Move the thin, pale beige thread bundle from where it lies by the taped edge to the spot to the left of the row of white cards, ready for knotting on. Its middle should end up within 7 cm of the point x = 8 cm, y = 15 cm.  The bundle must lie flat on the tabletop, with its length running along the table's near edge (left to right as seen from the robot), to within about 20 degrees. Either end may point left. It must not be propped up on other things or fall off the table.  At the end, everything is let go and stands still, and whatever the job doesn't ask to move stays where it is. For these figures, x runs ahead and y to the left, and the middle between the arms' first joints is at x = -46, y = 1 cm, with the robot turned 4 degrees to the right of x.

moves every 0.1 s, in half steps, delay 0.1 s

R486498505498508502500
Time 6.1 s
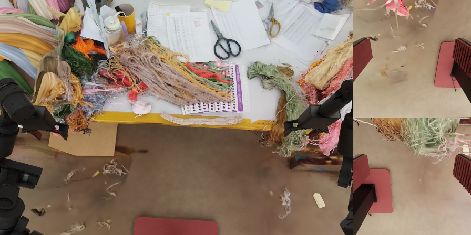C566 R622763346499600500600501494087e646731298 L394761340498600498600502499087e368732303

R476496505496516504500
R443490513490532509500
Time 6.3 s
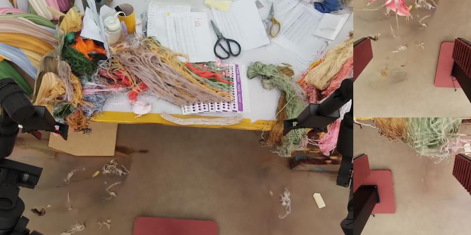C566 R620763347498600500599502490087e644730299 L394761340498600498600502499087e368732303

R417484523487546513500e444482543
R399484530485552517500e436480542
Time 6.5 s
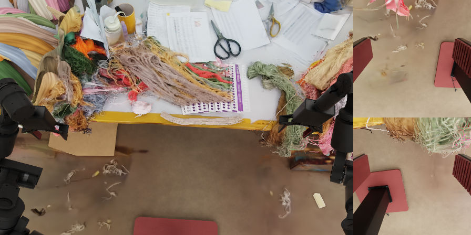C566 R614762348494600496597505474087e639730303 L394761340498600498600502499087e368732303

R393486530483554519500
R389490530483558519500
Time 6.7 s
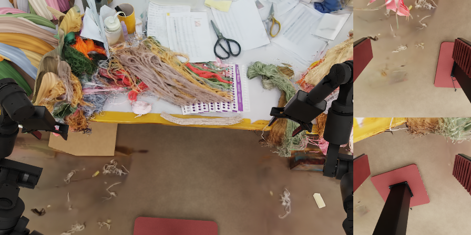C566 R603760351487599492589508455087e632728307 L394761340498600498600502499087e368732303

R385492530483560519500
R387498530483558519500
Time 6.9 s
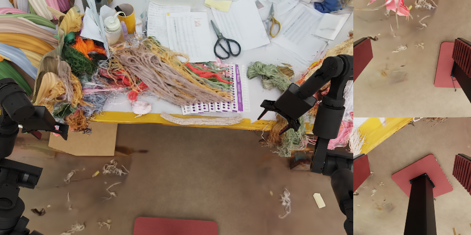C566 R592759354478597490575510435087e622727309 L394761340498600498600502499087e368732303

R386500532483558519500e420500502
R386506532483558519500e423504492
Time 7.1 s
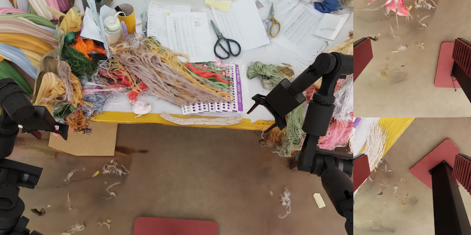C566 R580759358470595489558510419087e613727310 L394760340498600498600502499087e368732303

R387512530483558519500
R395516528485556517500
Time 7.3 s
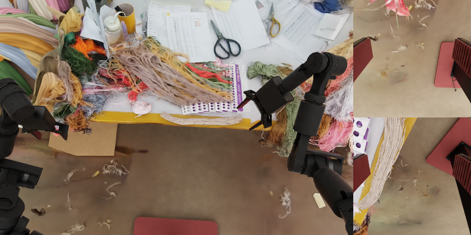C566 R568759361461592491537507407087e605727309 L394760340498600498600502499087e368732303

R403518525487552517500
R431516518491536513500
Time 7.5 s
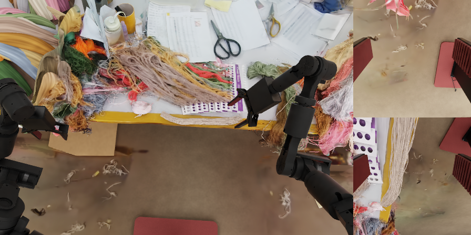C566 R558761365455589495517503401087e596728306 L394760340498600498600502499087e368732303

R457512510494522508500
R482506505496510502500
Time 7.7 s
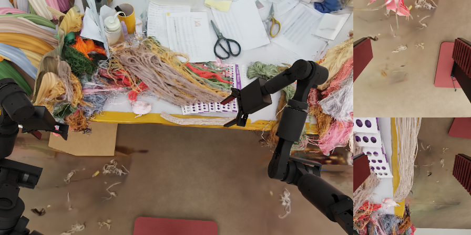C566 R551762366451587498505501400087e591729304 L394760340498600498600502499087e368732303

R498504500
hold
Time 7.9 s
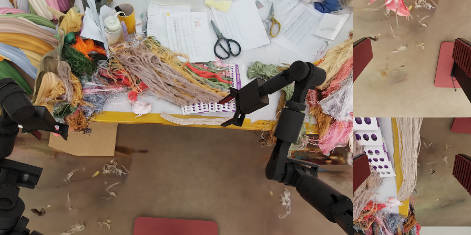C566 R549762367450587498503500400087e589729303 L394760340498600498600502499087e368732303

R504502500
hold
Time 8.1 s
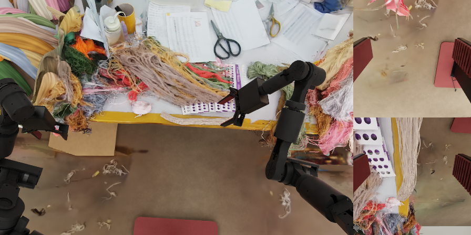C566 R550763367450587498503499400087e589729303 L394760340498600498600502499087e368732303

R504502500
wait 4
R492510500500500500460
R482520499500500500460
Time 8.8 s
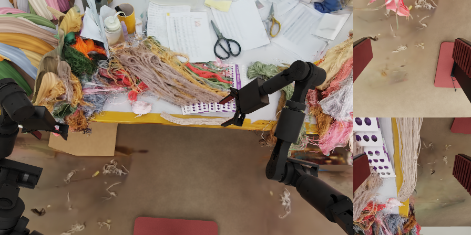C566 R550763367450587499502500400083e589729303 L394760340498600498600502499087e368732303

R470542498500500500469
R460560498500498500489
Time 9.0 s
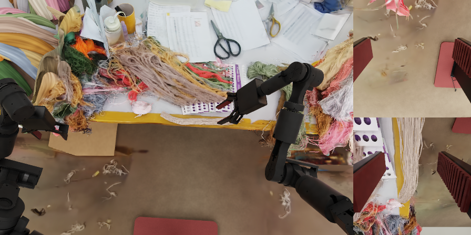C566 R548765367450587499502500400050e589730302 L394760340498600498600502499087e368732303

R464566496500498500505
R476562495e511524477
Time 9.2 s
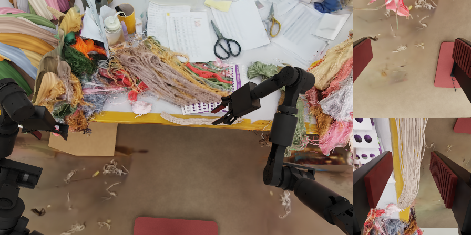C566 R544772367450587499502500400044e588732299 L394760340498600498600502499087e368732303

R486548497e521520485
R494532496
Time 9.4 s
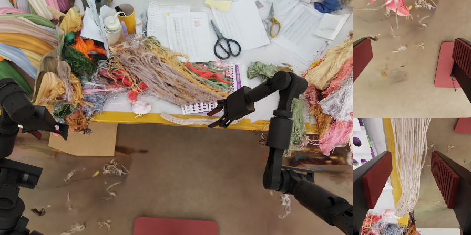C566 R541778367450587499503500400045e588735297 L394760340498600498600502499087e368732303

R498514500
R500504500
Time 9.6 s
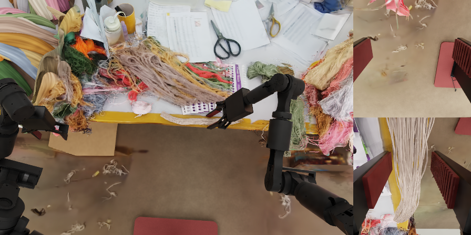C566 R541780367450587499503500400045e589736296 L394760340498600498600502499087e368732303

hold
hold
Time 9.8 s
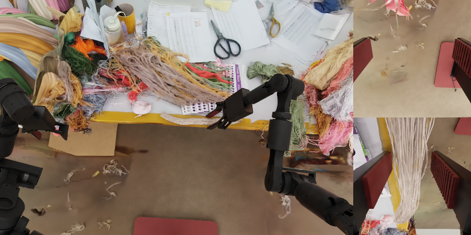C566 R541781367450587499503500400045e589736296 L394760340498600498600502499087e368732303

R498500496500500500473
R498500492500500500473
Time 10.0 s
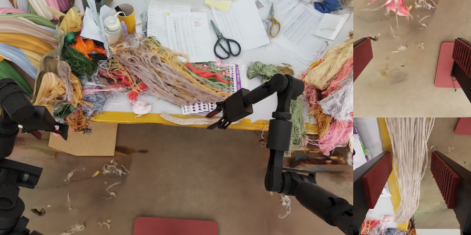C566 R541781367450587499503500400041e589736296 L394760340498600498600502499087e368732303

R500500494500500500481
hold
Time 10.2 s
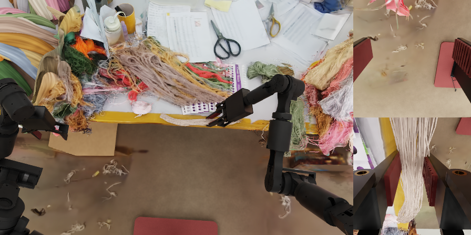C566 R541780367450587499503501400023e589736296 L394760340498600498600502499087e368732303

hold
hold
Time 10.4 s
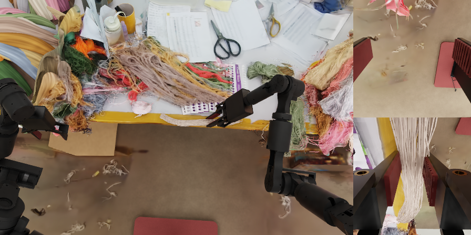C566 R541781367450587499503501400023e589736296 L394760340498600498600502499087e368732303

R498488500498500500505
R498476500
R484446503
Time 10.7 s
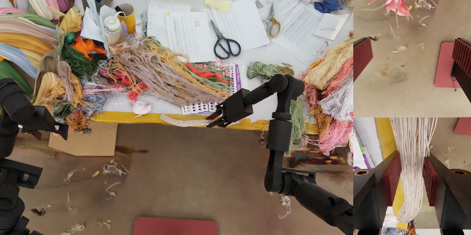C566 R541779366450587498503500400023e589735296 L394760340498600498600502499087e368732303

R470422506
R431424514504498502500e475462527
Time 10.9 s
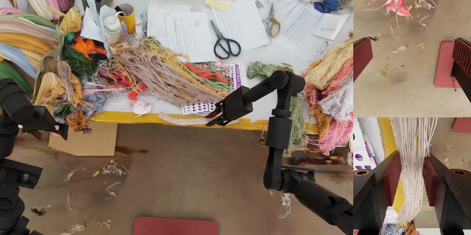C566 R539773366450587498502499400023e588733298 L394760340498600498600502499087e368732303

R397438518506498502500e465458524
R379464517506496500500
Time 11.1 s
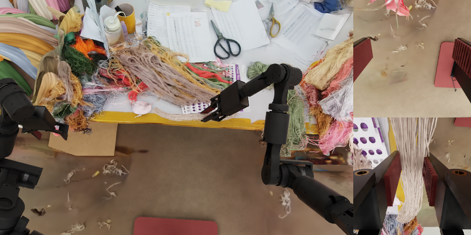C566 R531766367450587499502500400023e585729301 L394760340498600498600502499087e368732303

R371484517506496500500
R369510515
